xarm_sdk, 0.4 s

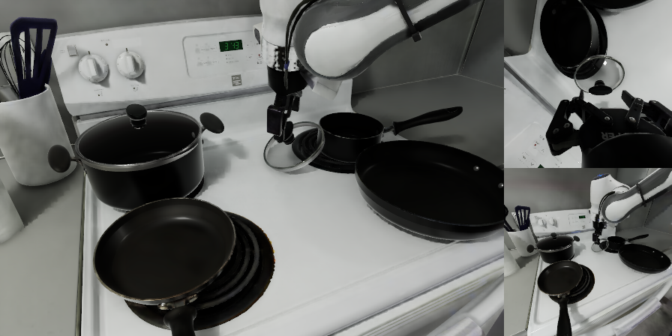R 714 203 98, 29 -23 -93, -52 77 -36, 89. Camera 201 574 390, 74 -41 -54, -49 -87 -2
arm.set_servo_cartesian([714.0, 202.6, 97.5, -158.7, 5.9, -143.5])
arm.set_gripper_position(850)

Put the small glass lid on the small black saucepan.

arm.set_servo_cartesian([723.5, 199.0, 79.8, -158.7, 6.9, -142.9])
arm.set_gripper_position(846)
